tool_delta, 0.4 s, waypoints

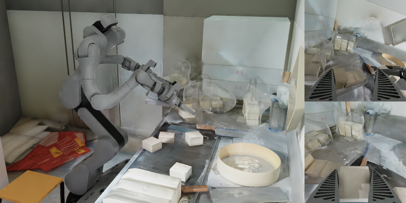R 230 715 1797, 74 62 24, 33 -2 -94, 96. L 120 625 2060, 87 35 -35, -24 -31 -92, 119. Camera 861, 0 34 94, 100 0 0

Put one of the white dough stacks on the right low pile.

R530406559488501514465
